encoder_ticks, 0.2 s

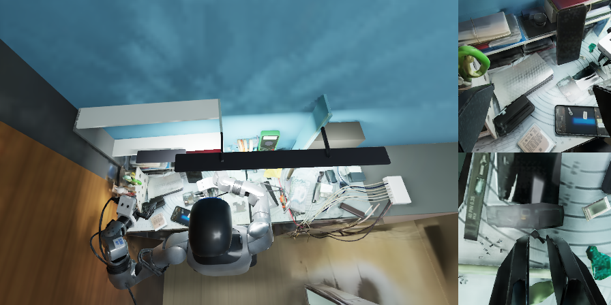R joints -68 -17 62 9 -5 51 65, 255 29 23, -7 28 -96, 97 25 0, 14. L joints 38 65 105 -36 -67 85 -51, 161 274 258, 76 -30 -58, -36 -93 1, 82. Camera -25 -38 1046, 42 -2 -91, -6 -100 -1
1279,1857,2752,2153,1994,2623,2789,14,2475,2785,3247,1637,1287,3013,1467,82

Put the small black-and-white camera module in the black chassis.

1286,1860,2760,2160,1991,2616,2784,13,2475,2785,3247,1637,1287,3013,1467,82
